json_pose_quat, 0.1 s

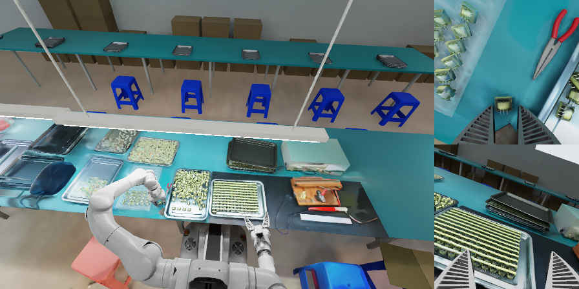R 365 -244 156, 93 4 -36, 15 -94 30, 119. L 445 389 15, 0 -1 -100, 47 -88 0, 35. Camera -93 -12 1260, 68 3 -74, 7 -100 3
{"right": {"position": [0.365, -0.244, 0.156], "rotation": [0.081, 0.810, 0.150, 0.561], "gripper": 0.119}, "left": {"position": [0.445, 0.389, 0.015], "rotation": [0.003, 0.971, 0.240, -0.003], "gripper": 0.035}}

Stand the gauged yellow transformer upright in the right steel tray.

{"left": {"position": [0.446, 0.393, 0.013], "rotation": [0.000, 0.971, 0.240, 0.000], "gripper": 0.037}}
